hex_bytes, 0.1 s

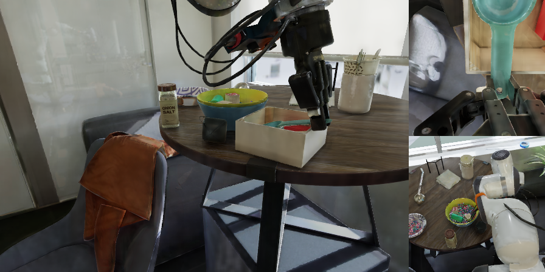R 185 139 394, 21 96 -19, 63 1 78, 21. Camera 215, -2 37 93, 100 5 0

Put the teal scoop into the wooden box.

7FE80380A800800800FF4
